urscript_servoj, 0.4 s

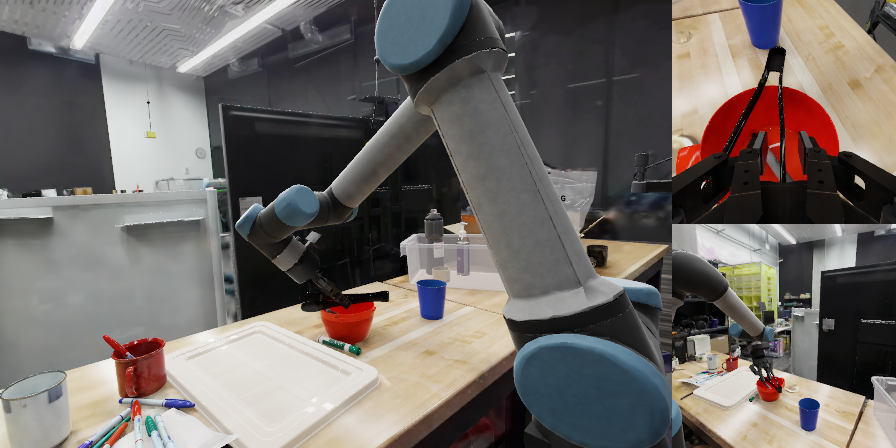R joints -172 -67 104 -100 -127 129, 481 52 102, -27 -64 -72, -93 38 1, 28. Camera -100 543 361, 76 -64 -10, -64 -76 -4
servoj([-3.0066, -1.1713, 1.8069, -1.7497, -2.2096, 2.2429])
rq_move(171)

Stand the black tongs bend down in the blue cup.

servoj([-3.0117, -1.1684, 1.8166, -1.7657, -2.2123, 2.2358])
rq_move(255)
